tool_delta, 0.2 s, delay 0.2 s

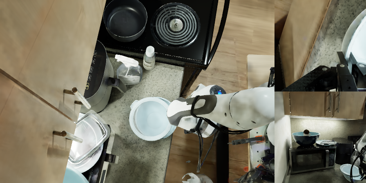R 160 1438 220, -33 94 -7, -93 -33 -18, 7. Camera 1508, 0 98 22, 100 1 0

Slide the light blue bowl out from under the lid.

R499505499499500500494
